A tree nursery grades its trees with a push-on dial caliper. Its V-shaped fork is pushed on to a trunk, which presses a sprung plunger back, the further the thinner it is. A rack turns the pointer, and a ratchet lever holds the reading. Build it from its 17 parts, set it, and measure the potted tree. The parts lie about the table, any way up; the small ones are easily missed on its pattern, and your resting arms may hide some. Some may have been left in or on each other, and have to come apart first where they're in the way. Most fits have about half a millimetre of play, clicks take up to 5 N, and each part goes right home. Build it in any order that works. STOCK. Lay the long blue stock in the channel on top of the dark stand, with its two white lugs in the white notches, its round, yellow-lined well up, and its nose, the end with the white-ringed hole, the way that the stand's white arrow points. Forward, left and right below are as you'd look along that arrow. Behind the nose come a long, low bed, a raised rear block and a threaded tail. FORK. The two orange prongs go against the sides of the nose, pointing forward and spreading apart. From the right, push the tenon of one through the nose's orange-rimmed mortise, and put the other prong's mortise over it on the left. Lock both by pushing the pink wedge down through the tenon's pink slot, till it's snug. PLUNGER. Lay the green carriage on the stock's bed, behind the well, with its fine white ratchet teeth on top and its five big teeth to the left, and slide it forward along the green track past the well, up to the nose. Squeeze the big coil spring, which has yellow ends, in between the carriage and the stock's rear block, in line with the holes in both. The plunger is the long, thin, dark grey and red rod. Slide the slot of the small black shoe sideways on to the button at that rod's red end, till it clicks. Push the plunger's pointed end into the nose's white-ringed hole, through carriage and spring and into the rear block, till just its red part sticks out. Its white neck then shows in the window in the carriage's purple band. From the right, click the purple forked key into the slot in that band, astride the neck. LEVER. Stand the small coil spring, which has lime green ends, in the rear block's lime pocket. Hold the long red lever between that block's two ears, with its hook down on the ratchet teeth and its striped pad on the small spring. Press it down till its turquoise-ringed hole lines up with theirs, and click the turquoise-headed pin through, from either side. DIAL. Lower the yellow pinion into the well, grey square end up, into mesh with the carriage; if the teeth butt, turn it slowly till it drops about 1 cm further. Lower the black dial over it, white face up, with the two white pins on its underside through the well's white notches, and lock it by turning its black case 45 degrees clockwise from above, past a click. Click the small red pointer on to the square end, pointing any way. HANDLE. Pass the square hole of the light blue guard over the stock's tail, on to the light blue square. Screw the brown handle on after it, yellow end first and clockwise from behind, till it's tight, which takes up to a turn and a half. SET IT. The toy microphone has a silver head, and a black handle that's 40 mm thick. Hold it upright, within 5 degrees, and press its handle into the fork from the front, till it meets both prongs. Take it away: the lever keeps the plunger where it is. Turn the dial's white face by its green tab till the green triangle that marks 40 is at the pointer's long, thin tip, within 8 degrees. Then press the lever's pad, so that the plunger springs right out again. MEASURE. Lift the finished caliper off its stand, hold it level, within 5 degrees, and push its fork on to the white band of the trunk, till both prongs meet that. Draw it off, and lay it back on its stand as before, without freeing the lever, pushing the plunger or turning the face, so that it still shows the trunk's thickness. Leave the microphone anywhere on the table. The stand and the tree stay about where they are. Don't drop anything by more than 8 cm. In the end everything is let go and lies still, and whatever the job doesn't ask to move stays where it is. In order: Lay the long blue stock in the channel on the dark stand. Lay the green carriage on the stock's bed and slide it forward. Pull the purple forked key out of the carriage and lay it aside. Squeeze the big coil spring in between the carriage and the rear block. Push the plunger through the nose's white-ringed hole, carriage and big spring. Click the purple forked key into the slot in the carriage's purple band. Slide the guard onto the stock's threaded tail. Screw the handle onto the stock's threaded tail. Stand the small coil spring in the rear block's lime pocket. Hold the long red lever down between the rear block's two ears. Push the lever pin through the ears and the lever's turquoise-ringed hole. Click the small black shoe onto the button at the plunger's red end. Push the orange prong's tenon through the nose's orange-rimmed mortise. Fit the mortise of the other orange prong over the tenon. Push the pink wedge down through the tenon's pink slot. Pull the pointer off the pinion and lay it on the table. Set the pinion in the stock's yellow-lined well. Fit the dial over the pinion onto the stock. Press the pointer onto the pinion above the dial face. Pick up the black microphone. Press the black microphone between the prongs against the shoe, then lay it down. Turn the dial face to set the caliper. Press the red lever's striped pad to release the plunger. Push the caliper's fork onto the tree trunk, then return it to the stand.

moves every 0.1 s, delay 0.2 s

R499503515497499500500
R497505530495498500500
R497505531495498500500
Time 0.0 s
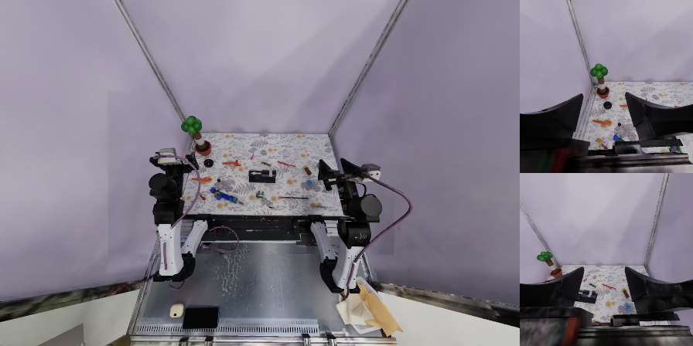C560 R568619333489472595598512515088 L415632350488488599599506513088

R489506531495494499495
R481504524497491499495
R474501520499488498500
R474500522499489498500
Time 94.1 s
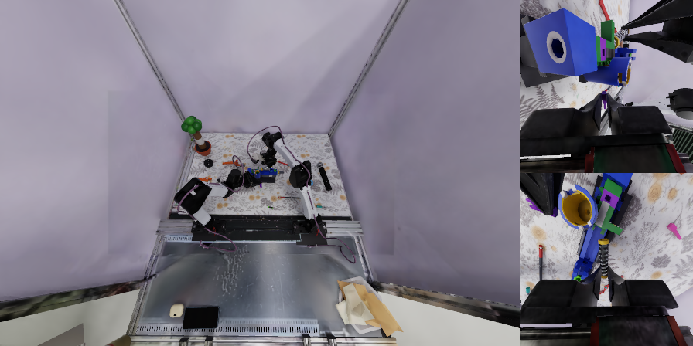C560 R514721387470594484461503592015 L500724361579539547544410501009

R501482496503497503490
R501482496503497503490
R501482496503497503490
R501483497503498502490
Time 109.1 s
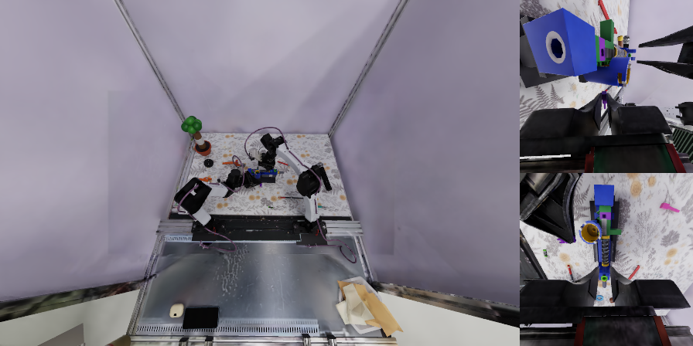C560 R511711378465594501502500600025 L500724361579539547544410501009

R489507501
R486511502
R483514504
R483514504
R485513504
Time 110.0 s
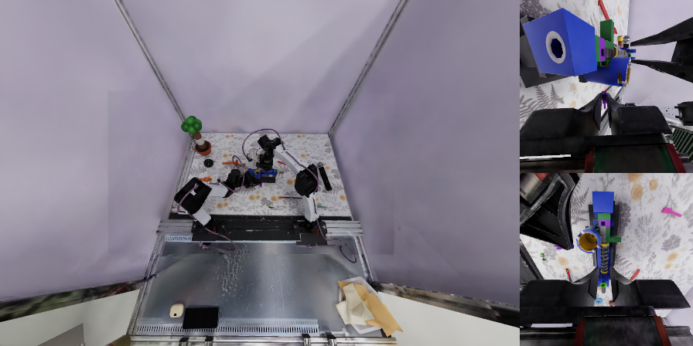C560 R508715379466594501501499600025 L500724361579539547544410501009

R491513500
R492511500
R492510500
R492508500
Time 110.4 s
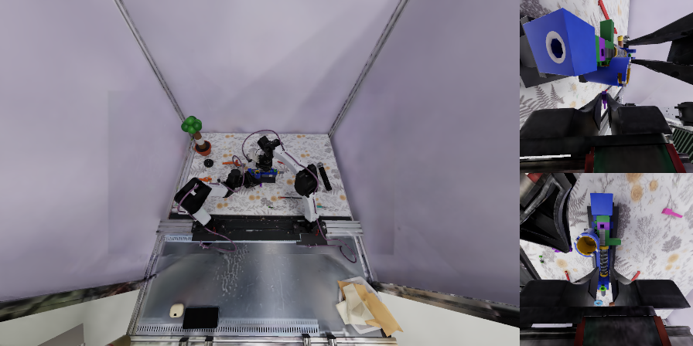C560 R507717379465594501502499600025 L500724361579539547544410501009

R492506500
R492506500
R493506500
R494506500
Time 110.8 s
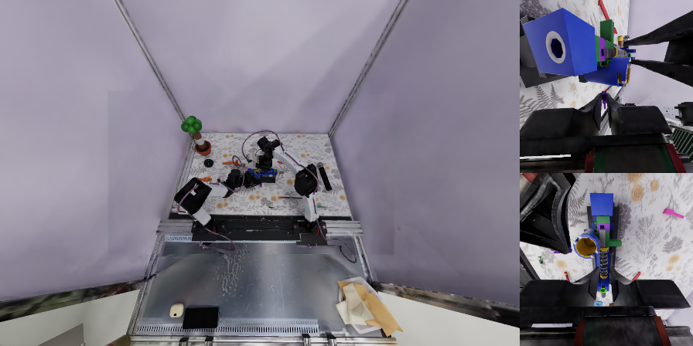C560 R507717379465594501502499600025 L500724361579539547544410501009

R496504500
R498502500
hold
hold
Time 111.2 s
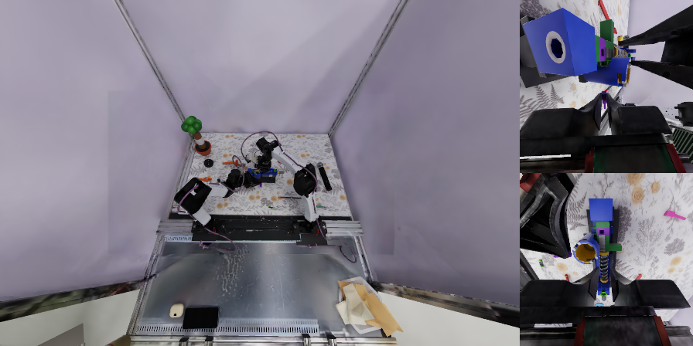C560 R505719379465594501503500600025 L500724361579539547544410501009

hold
R500499499500499500475
R500499499500499500475
R500499499500499500485
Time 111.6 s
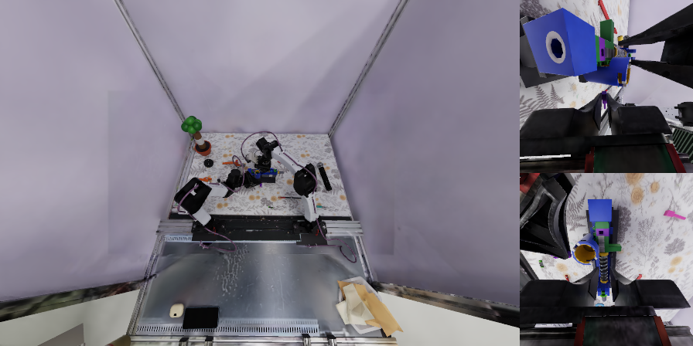C560 R505719379465594501504500600020 L500724361579539547544410501009

R500499500500499500486
R500499500500499500486
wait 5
R500500500
R500501500
R499502500
R500502499
R500503498
R500504498
R501505498
R501505498499500499490
R501504498
R501504498
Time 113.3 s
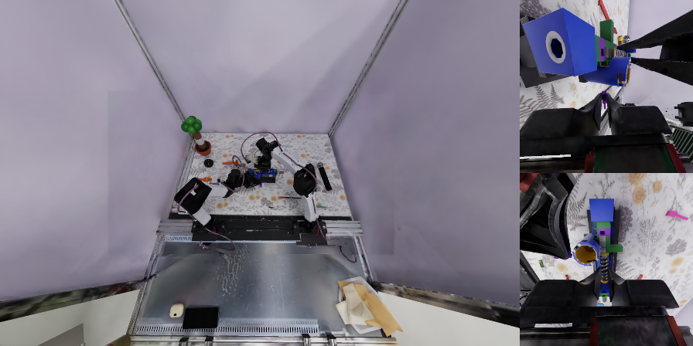C560 R505720378465594501503500600015 L500724361579539547544410501009

R501505498
R501505498
R501504498
R502505498
R501505498
R501504498
R501503499
R501503499
R502502499
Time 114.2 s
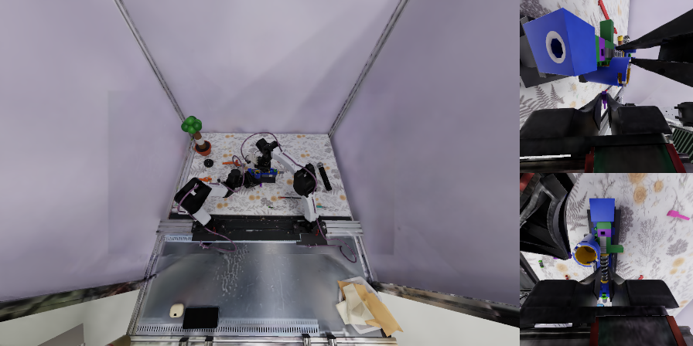C560 R505721378466594501503501600015 L500724361579539547544410501009

R501502499
R501502499
R501502499
R501502499
R501502499
R501502499
R501502499
R501502499
R501502499
R503502498499500499514
R503502496498500498509
R507495496497500498508
R508484498
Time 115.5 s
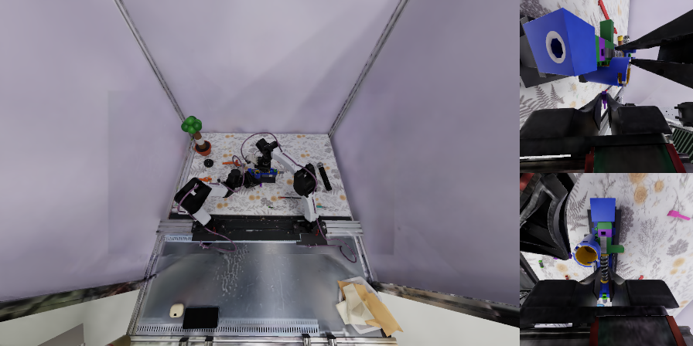C560 R505721378466594500503501600020 L500724361579539547544410501009

R507472501500501500500
R505462506502501502500
R504464507503501502500
R503474505
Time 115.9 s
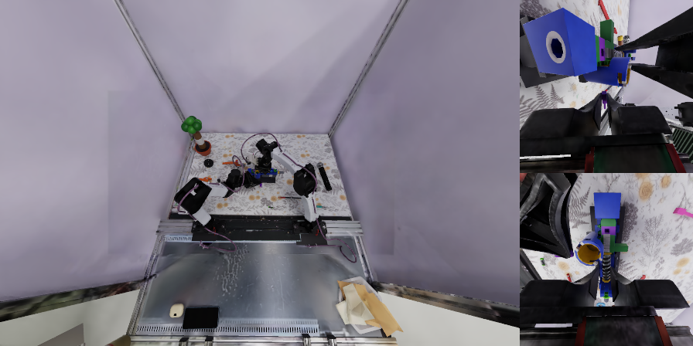C560 R506720377467594499502502600024 L500724361579539547544410501009

R505485502
R504488503
R503488505
R502487506
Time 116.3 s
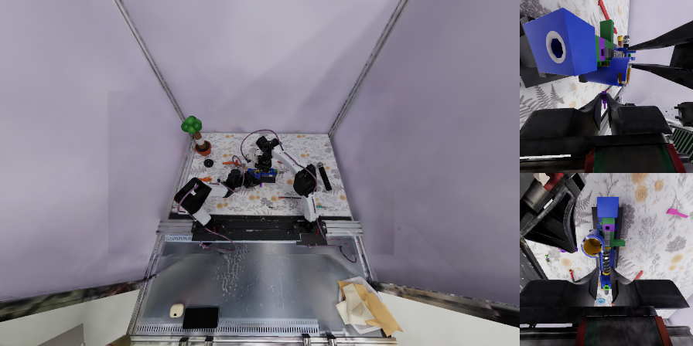C560 R506715377467594499502502600024 L500724361579539547544410501009

R502488506502501502500
R501491505
R501495503
R500498500
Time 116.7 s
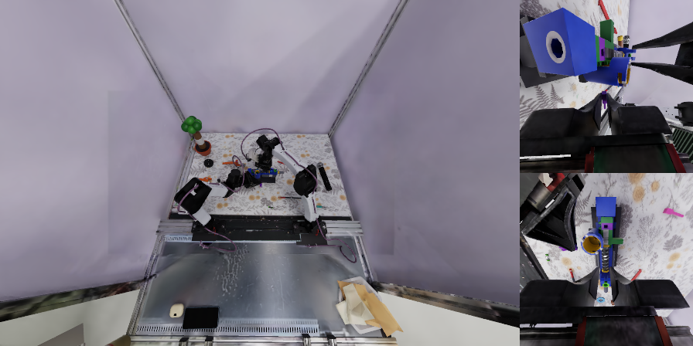C560 R507713378466594500503501600024 L500724361579539547544410501009

R499498500
hold
hold
hold
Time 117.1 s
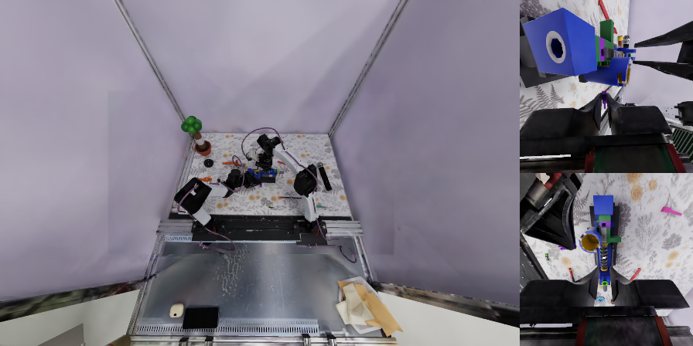C560 R507713378466594500503501600024 L500724361579539547544410501009

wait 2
L492507498498499505492
L485513496496499511492
L478520493494499516492
L474521492494499519492
L469515493496498522492
L463510495497497525492
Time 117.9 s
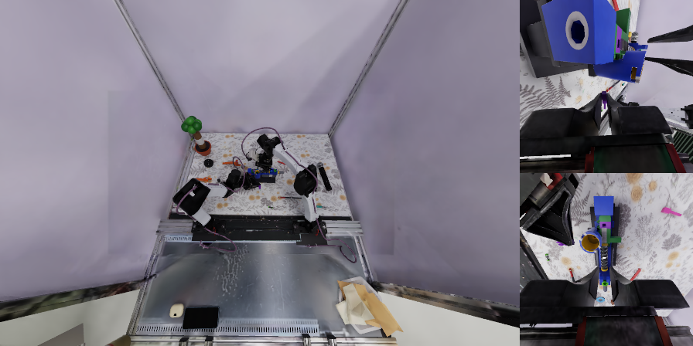C560 R507713378466594500503501600024 L498728358576548544550414506009

L460504497499497527492
L459500499500498528492
L457504497499498529492
L454507495497498530492
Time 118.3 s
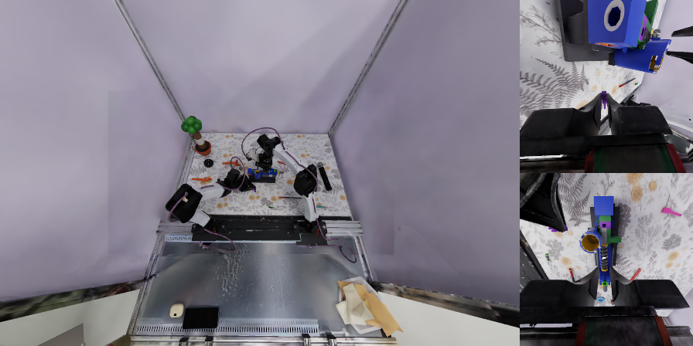C560 R507713378466594500503501600024 L489730355565563542566426510009

L454508493497498531492
L454506492497498531492
L455503492497498530492
L453502493497498530492
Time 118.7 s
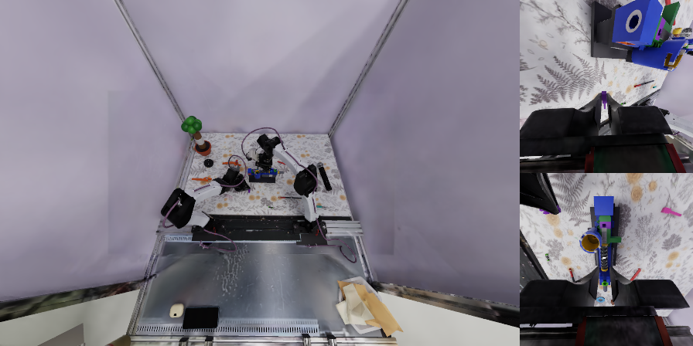C560 R507713378466594500503501600024 L480732354547578541582444512009

L454501492497498530492
L454500492498498531492
L457501492498499530492
L460501493498499530492
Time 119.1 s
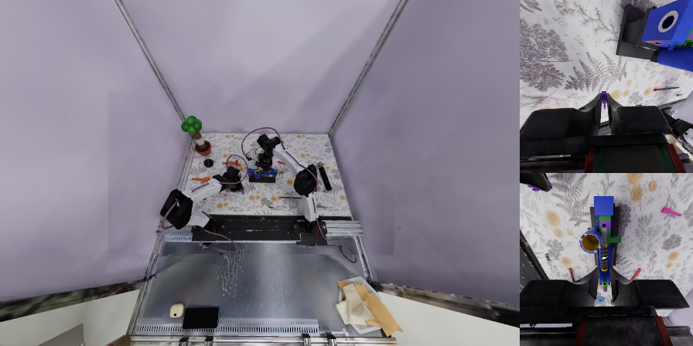C560 R507713378466594500503501600024 L469733352526588539593466516009

L467502496498500526492
L472504498498500522492
L477507500499500516492
L480509501500500512492
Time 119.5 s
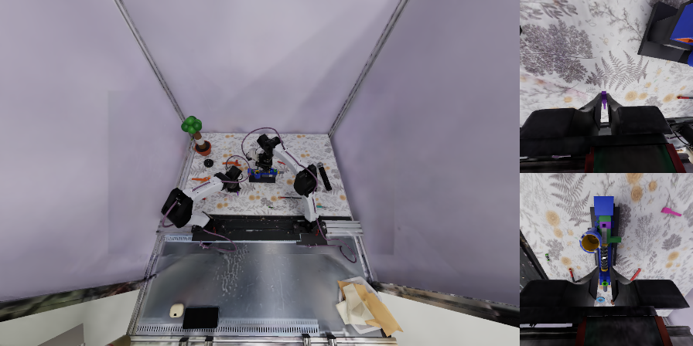C560 R507713378466594500503501600024 L462734350506593537598487517009

L484511501500500509492
L485513500500500507492
L486513498500500507492
L486513498499500507492
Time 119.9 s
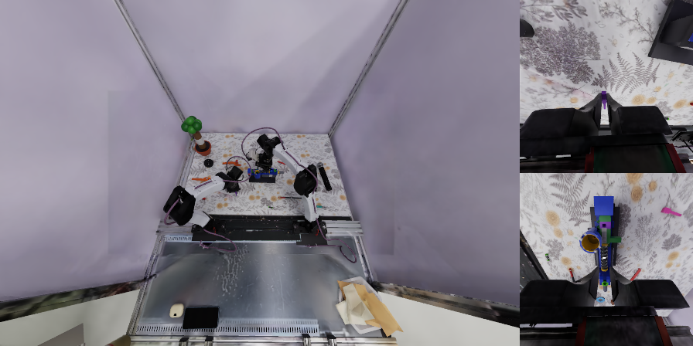C560 R507713378466594500503501600024 L459736351500593537598493518009

L487511499500500506492
L487512498499500506492
L486513497499500507492
L487510498499500507492
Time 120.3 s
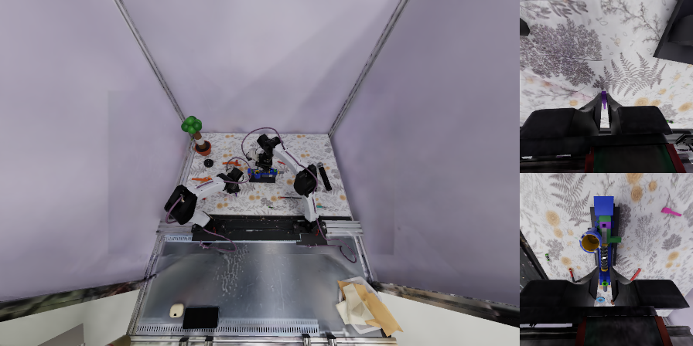C560 R507713378466594500503501600024 L459739350499593536598494518009

L487507498499500506492
L487505498499500506492
L487504498499500506492
L487504498499500506492
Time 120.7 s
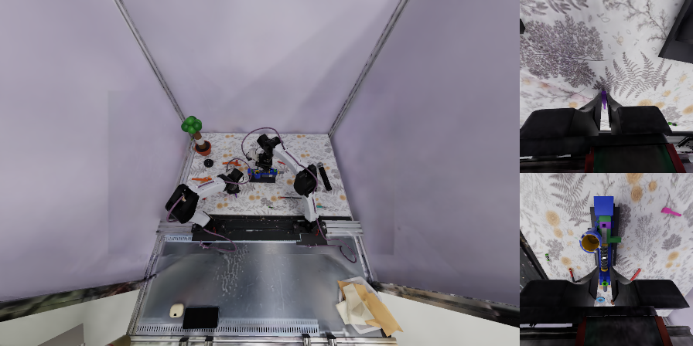C560 R507713378466594500503501600024 L459741350498593536598495518009

L487503498499500506492
L488503497499500506492
L491503497499500505492
L493502497499500503492
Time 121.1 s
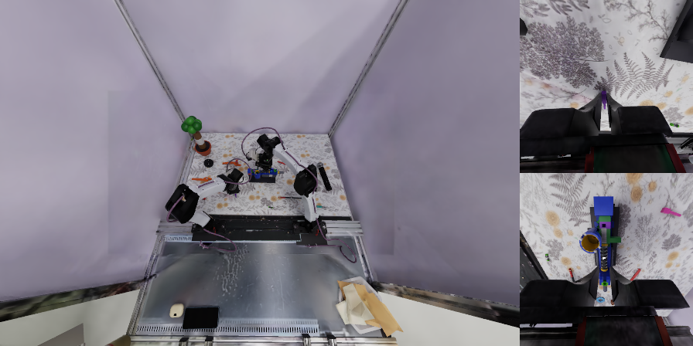C560 R507713378466594500503501600024 L458741350497593536598496517009

L495502497
L497501498
hold
hold
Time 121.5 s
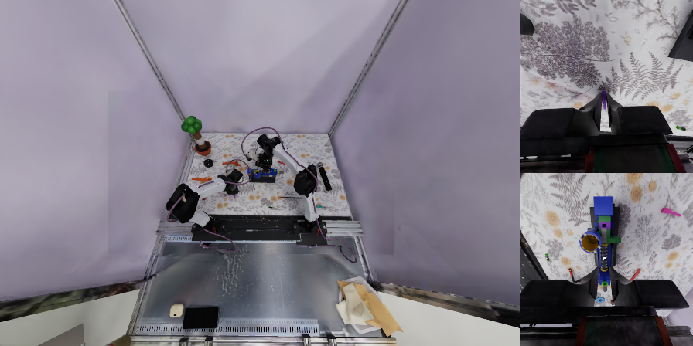C560 R507713378466594500503501600024 L456742350494593536599500517009

L498500497499499501515
L497500495498499501515
L497495492497500502513
L499488490
L502479491
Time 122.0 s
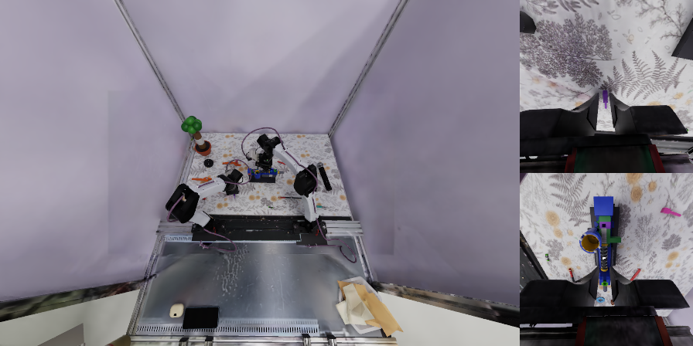C560 R507713378466594500503501600024 L455742349493594535599501517022

L504471495
L511463501504500496500
L516458505506500495500
L515466506506500495500
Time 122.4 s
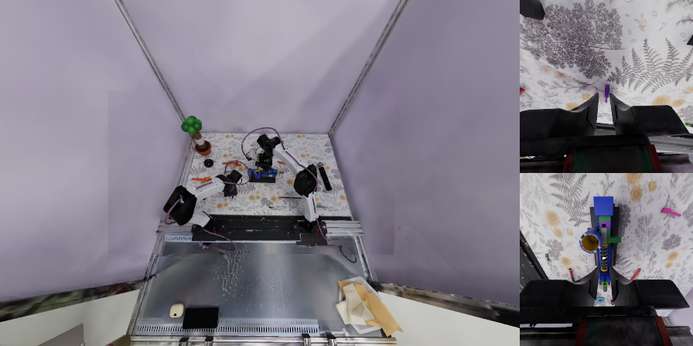C560 R507713378466594500503501600024 L452739345490595531599505516022

L512477504504499496500
L509486503503499496500
L509489504503499497500
L511489506504499496500
